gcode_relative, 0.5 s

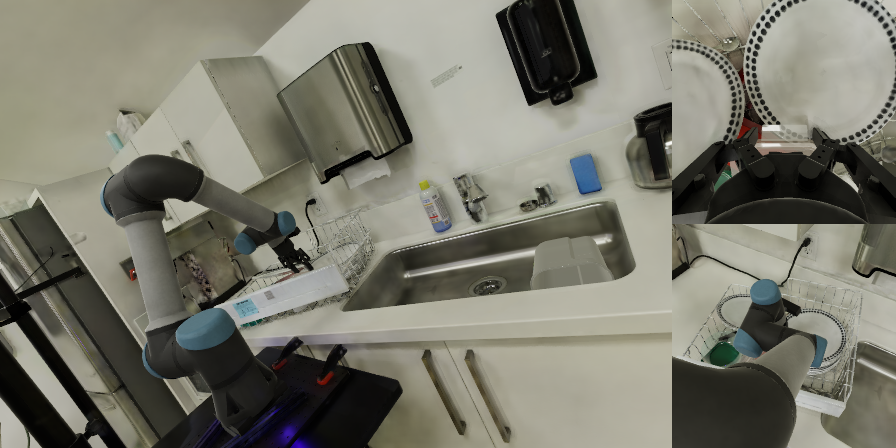R 483 304 229, 21 -2 -98, 7 -100 3, 85. Camera -191 -807 572, 63 76 -18, 63 -63 -45

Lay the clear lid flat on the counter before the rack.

G91 G1 X0.0 Y0.1 Z-0.3 A0.0 B-0.4 C0.0 S31.7
